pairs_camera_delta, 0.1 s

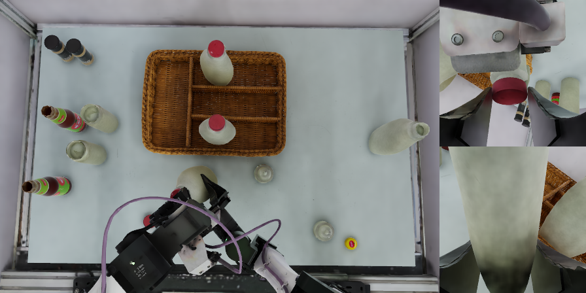R -61 97 892, -65 -75 9, 71 -65 -27, 45. L -89 118 766, 19 -15 97, -75 62 24, 38. Camera 1008, 0 -11 -99

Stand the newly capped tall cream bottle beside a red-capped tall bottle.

R: position x=-1 y=+0 z=-4 rotation rx=+0.6 ry=-0.5 rz=-0.2 grip=-16 | L: position x=-1 y=+3 z=-5 rotation rx=+0.9 ry=-0.9 rz=+2.7 grip=-3
